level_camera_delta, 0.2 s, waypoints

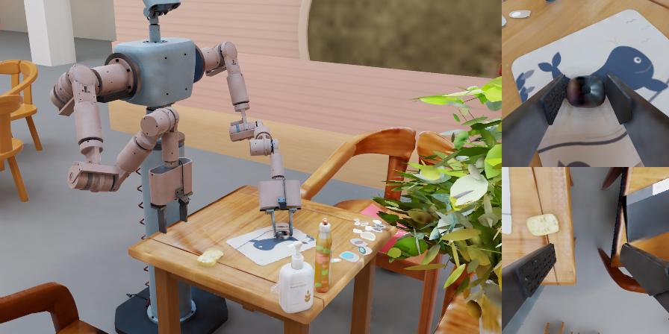R -229 705 1449, -1 100 2, -56 1 -83, 82. L 112 861 1695, 7 77 -64, -99 -1 -11, 49. Camera 888, 0 34 94, 100 0 0

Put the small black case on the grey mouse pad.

R500500500500500500500 L502502501500500499492
